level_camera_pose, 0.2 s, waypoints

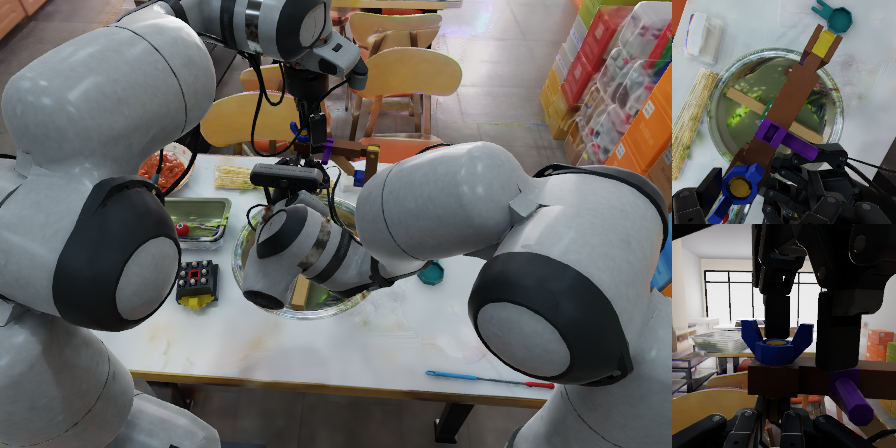R -65 613 687, 14 1 99, 99 0 -14, 15. L -50 559 671, 0 100 2, 29 2 -96, 76. Camera 952, 0 78 63, 100 0 0
R484653422514501599599500486015 L488640418500600502529502404076

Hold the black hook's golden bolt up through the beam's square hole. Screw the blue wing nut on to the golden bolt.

R483654421514501599599500486001 L487637418500600503577502437076
